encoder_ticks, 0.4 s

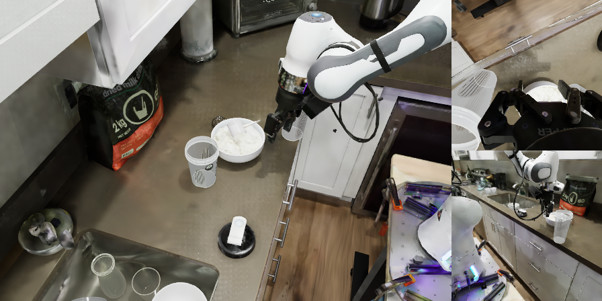R joints 39 -8 -47 -137 0 138 16, 506 -55 126, 11 9 -99, 39 91 13, 74. Camera 402 688 836, 23 -65 -72, -94 -33 0
2487,1956,1517,486,2048,3621,2232,74

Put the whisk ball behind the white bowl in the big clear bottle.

2468,2184,1501,711,2235,3537,2168,74
